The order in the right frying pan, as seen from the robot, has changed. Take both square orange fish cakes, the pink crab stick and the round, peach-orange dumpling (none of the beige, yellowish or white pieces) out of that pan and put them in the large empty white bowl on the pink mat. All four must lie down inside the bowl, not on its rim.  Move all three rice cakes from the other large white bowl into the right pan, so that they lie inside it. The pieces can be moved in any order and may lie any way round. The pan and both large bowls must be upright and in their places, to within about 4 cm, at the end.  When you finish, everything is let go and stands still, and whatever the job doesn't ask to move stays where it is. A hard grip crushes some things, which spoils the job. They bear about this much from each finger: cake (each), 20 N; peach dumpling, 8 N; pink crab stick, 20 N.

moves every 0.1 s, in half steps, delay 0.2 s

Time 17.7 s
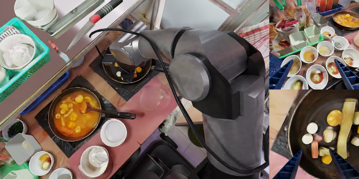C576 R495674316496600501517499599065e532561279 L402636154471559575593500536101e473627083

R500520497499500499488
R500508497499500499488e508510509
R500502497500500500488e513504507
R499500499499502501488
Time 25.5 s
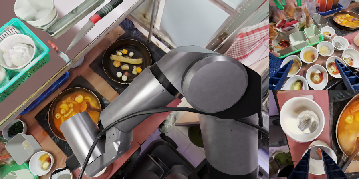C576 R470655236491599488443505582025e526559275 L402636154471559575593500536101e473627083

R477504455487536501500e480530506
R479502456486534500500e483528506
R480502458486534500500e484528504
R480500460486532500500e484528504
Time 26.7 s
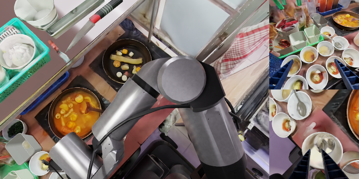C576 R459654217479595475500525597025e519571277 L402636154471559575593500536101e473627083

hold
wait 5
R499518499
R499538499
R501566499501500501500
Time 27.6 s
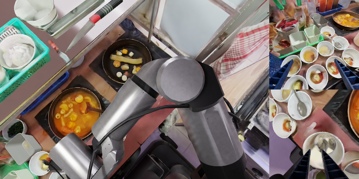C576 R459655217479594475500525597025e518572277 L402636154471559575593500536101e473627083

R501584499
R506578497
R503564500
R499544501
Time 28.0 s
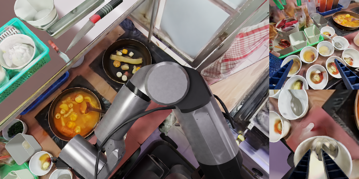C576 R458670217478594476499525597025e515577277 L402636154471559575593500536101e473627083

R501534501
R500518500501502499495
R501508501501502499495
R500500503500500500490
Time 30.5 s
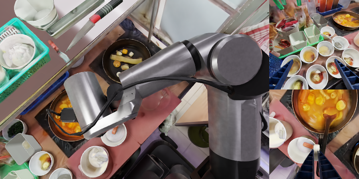C576 R471645266488599497496502600008e540566284 L402636154471559575593500536101e473627083

R506500528e504486496
R500496511
hold
hold
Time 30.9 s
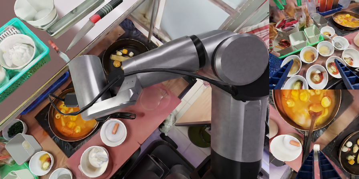C576 R473646274489599501497499600008e542565284 L402636154471559575593500536101e473627083

hold
R503502500499498499500e500500500
R510508499496496496500e500498500
R517518497493496493500e499496499
R524526499490494490500e497494497
R533532501487492487500e496492496
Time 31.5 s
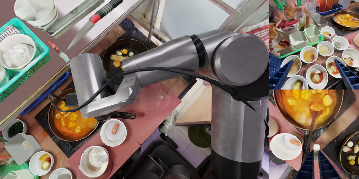C576 R474647273491600499495501600008e542565284 L402636154471559575593500536101e473627083

R537536506484492487500e497490494
R538536510482494490500e499488493
R537534517483496491500e500486494
R535530527484498496500e500486492
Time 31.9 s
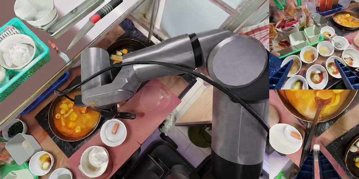C576 R481654273500599485488515598008e541563283 L402636154471559575593500536101e473627083

R532526535487500501500e503484492
R532522550492504503500e504482493
R530518561496506507500e503484492
R525512574500506511500e504482490
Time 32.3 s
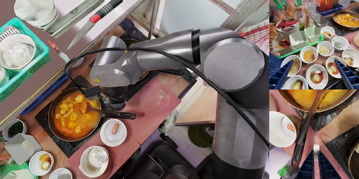C576 R488660279500597474487525596008e542560281 L402636154471559575593500536101e473627083

R525506582506508511500e506484492
R525500588508510511500e506484492
R525496588511508511500e504486493
R527492589516508510500e506486492
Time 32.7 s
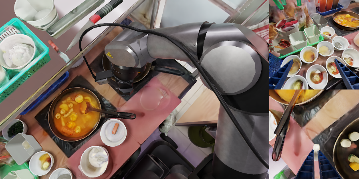C576 R492661294490596476489523597008e543557280 L402636154471559575593500536101e473627083

R524488581516506510500e504488493
R521486569513504507500e504490493
R518488552510504504500e501492496
R511494531508502503500e501494496
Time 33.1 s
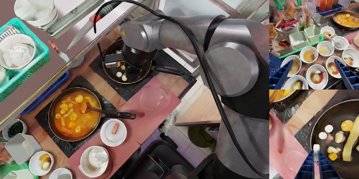C576 R496660309482597485491514599008e544555279 L402636154471559575593500536101e473627083

R507498513e501496499
hold
hold
hold
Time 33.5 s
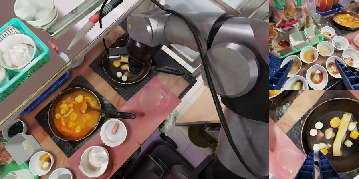C576 R498659315480598490492509599008e544554278 L402636154471559575593500536101e473627083

hold
R499516499497500500500
R496532499497498500500
R497558497496496499500
R494574494494496500500
R499572493
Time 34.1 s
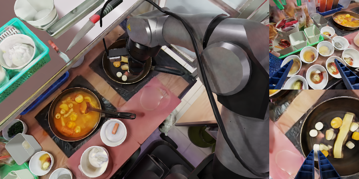C576 R497664315480597488490510599007e543557280 L402636154471559575593500536101e473627083

R499560493
R497542494
R499530496
R499516499499500499512
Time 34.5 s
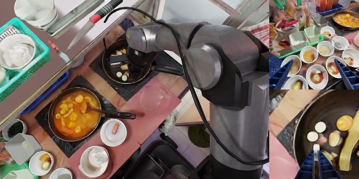C576 R497675314480597486490512599007e540564283 L402636154471559575593500536101e473627083

R499508499500500500512
R499504499500500500508
R500502497
hold
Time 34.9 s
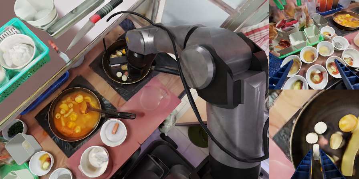C576 R496678314480597486490512599018e539566284 L402636154471559575593500536101e473627083

hold
R504482501
R507462504
R511454511501508496518
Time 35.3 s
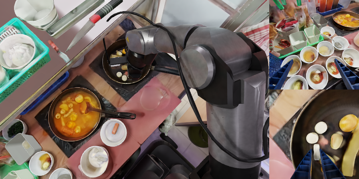C576 R497677313481597486490513599018e539565283 L402636154471559575593500536101e473627083

R516460513501516493518
R520468514503526489511
R524474516506534486500
R527478518506540483500
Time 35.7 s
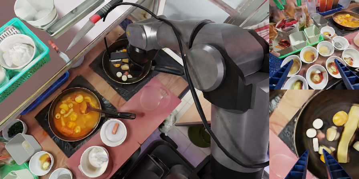C576 R500669316484598488502512599035e539560281 L402636154471559575593500536101e473627083

R528482520507546482500
R528488520509546483500
R527492518510542484500
R521494513507532487500
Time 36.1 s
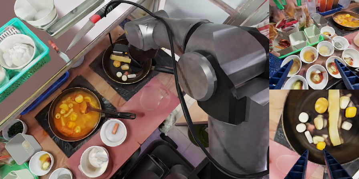C576 R505666319493600496535506593035e535556277 L402636154471559575593500536101e473627083

R514496509506522492500e500496497
R507498504504510496500e511498503
hold
R496498499
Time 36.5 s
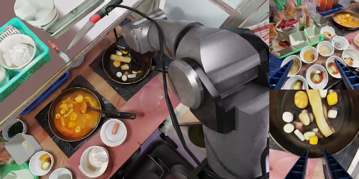C576 R509666321500600501550499586035e532555275 L402636154471559575593500536101e473627083

hold
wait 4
R499522499499502499500
R499546496497506500500
R500556494
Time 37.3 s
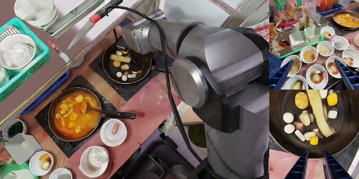C576 R508666321500600501551499586035e532556276 L402636154471559575593500536101e473627083

R503554497
R501544499
R503536497e507524516
R501520499500500497494e513516513
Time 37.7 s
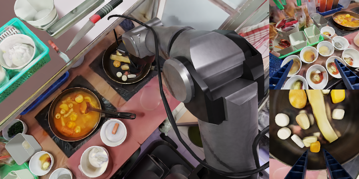C576 R508676321500600500553500585035e531561279 L402636154471559575593500536101e473627083

R500510497500500500494
R499504499499500501488
R501502499500500500489
R503502500500500500493
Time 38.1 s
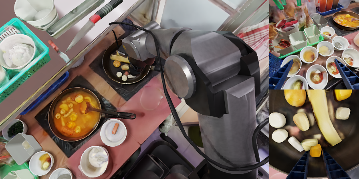C576 R508679320500600500553500585027e532563280 L402636154471559575593500536101e473627083

hold
hold
hold
R501482499499500499507
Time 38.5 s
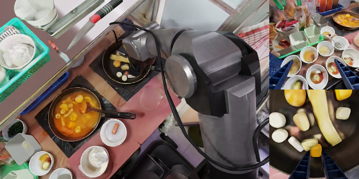C576 R508679320500600501553500585024e532563280 L402636154471559575593500536101e473627083

R501462499
R492450494500494503500
R486450483501490504500
R475440455499480507500
R465428433496472510500e540442472
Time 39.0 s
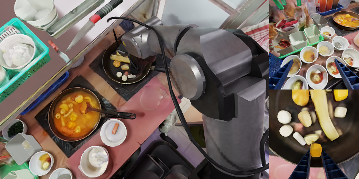C576 R508672319500600499551501586023e534558278 L402636154471559575593500536101e473627083

R455426412496462513500e547440468
R445428397494458517500
R442442385494452517500
R442458383496450518500
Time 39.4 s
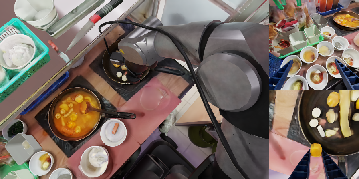C576 R501658301494600494527507596023e541547272 L402636154471559575593500536101e473627083

R441476378497450520500
R442486377499450521500
R445496374499450521500
R445502374499450521500
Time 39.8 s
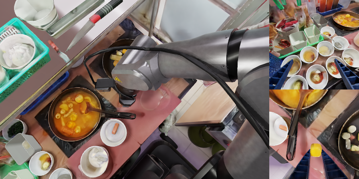C576 R489653277484598488491511599023e545541267 L402636154471559575593500536101e473627083

R449504381501452518500
R455506390501456518500
R468504419503468514500
R479504445501480510500
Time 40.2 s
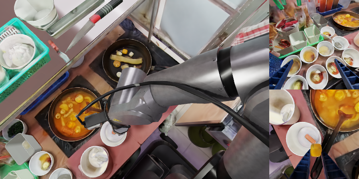C576 R479654253475595481457506590023e543540265 L402636154471559575593500536101e473627083

R490502473501490504500
R499500490
hold
hold
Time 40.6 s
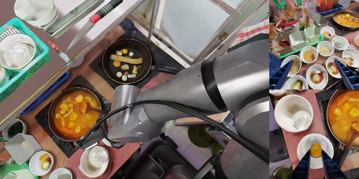C576 R476654247472594480450504586023e540539264 L402636154471559575593500536101e473627083

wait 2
R497518497501494501500
R496538496503488500500
R497566492504484499500
R492582491506482500500
R496582490504488499500
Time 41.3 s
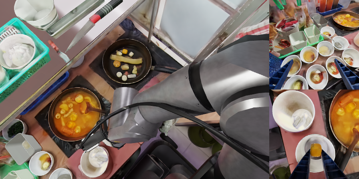C576 R475661246473594480443501582023e534542264 L402636154471559575593500536101e473627083

R496572493
R500550497
R500536500
R499518501500500500514
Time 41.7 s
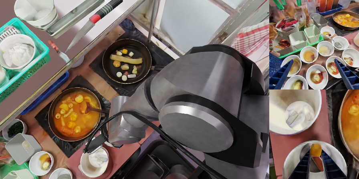C576 R474673244474595480439499579023e523548264 L402636154471559575593500536101e473627083

R501508501500500500508
hold
hold
hold
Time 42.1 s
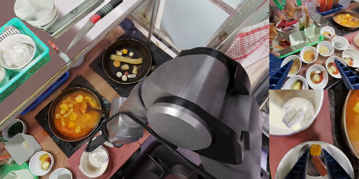C576 R473676244474595480439500579033e520550264 L402636154471559575593500536101e473627083

hold
R504486504
R510468507
R511438514500500500489
R516420518500500500489
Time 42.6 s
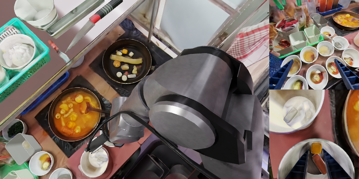C576 R475674245475595480439500579032e524548265 L402636154471559575593500536101e473627083

R514406520500500503493
R516402518
R510424516
R506446511
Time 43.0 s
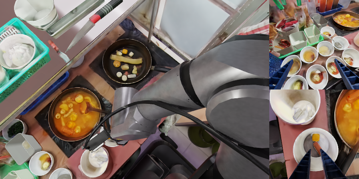C576 R480657248476595480438501579022e538542266 L402636154471559575593500536101e473627083

R503474506
R499488501
hold
hold
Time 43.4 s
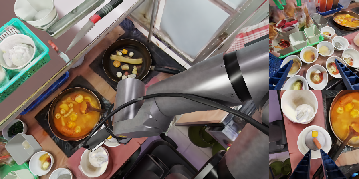C576 R481651250475595480438500579022e546539265 L402636154471559575593500536101e473627083

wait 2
R500500497e501500501
R501502493499502499500e497502503
R503506486497502494500e490506504
R506510477497500492500e483510508
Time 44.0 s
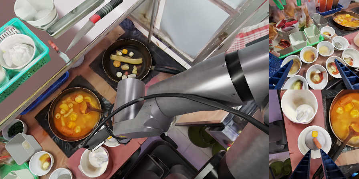C576 R481651249475595480439501579022e546540266 L402636154471559575593500536101e473627083

R504514473497500489500e476512510
R506514469497502486500e472516511
R506516466499504484500e470520513
R503514463500504486500e469522514
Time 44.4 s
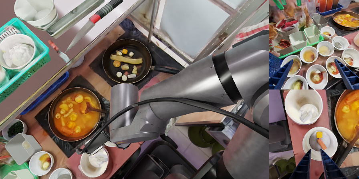C576 R482653244483596479441507580022e542542267 L402636154471559575593500536101e473627083

R500514460500504486500e467526515
R497512460500506489500e466528517
R493510462501508490500e466532517
R489506463501510493500e466534517
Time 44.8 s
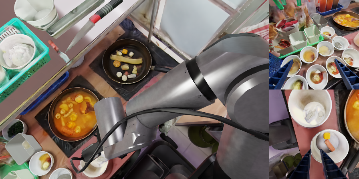C576 R483655238490597480445512583022e537546270 L402636154471559575593500536101e473627083

R480504463501512496500e469536517
R476500465500516497500e469538517
R472498466500518500500e470540516
R469494469500518503500e475540514
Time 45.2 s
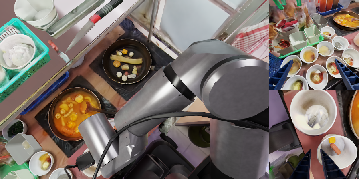C576 R479656231493598483455513589022e530553273 L402636154471559575593500536101e473627083

R466490469499520504500e477538514
R463488472497522506500e480538514
R465486476496520507500e483536511
R466486480496518507500e487532510
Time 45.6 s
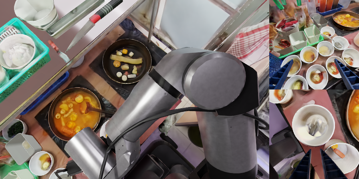C576 R473654226488598485469511595022e526560276 L402636154471559575593500536101e473627083

R469486483496518507500e489528508
R475488486496516507500e493524507
R482490490497512506500e494518506
R489496494497506503500e497510503
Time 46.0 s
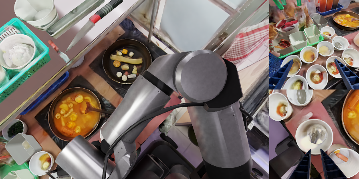C576 R467651223482597484480512597022e524565277 L402636154471559575593500536101e473627083

R496500496e499506501
hold
hold
hold
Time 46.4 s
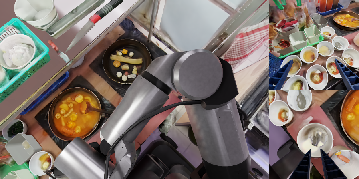C576 R465650222479596484484513598022e523567278 L402636154471559575593500536101e473627083

hold
R497522494
R496546490
R500578486
R500596483497500497500
R503594483
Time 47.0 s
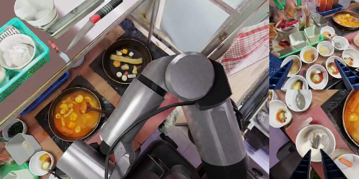C576 R463658221478596484484513598022e520571278 L402636154471559575593500536101e473627083

R500582489
R500556492
R501538493
R500520497500500497495
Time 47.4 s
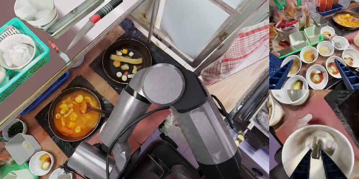C576 R463674219479596483484514598022e515579277 L402636154471559575593500536101e473627083

R501512499500500497495
R500506500500500500490e501516504
R500504500500500500491e501514504
R501500499500500500493
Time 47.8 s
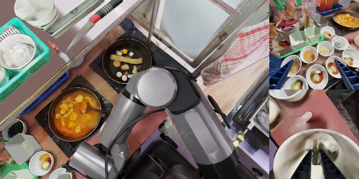C576 R463677219480597483484514598015e513582276 L402636154471559575593500536101e473627083

R500500500
hold
hold
hold
